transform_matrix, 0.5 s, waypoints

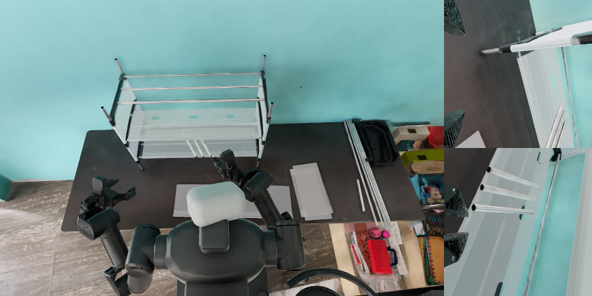R 502 -8 160, 76 36 -54, 42 -91 0, 20. L 372 435 175, 73 -34 -59, -41 -91 2, 92. Camera -129 -34 1360, 50 0 -87, -3 -100 -2
right matrix: 0.486 0.424 0.764 0.502 0.226 -0.906 0.359 -0.008 0.844 -0.002 -0.536 0.160; gripper: 0.020
left matrix: 0.547 -0.407 0.732 0.372 -0.227 -0.913 -0.338 0.435 0.806 0.018 -0.592 0.175; gripper: 0.092

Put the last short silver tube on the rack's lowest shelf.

right matrix: 0.565 0.312 0.763 0.458 0.196 -0.950 0.244 -0.157 0.801 0.012 -0.598 0.150; gripper: 0.032
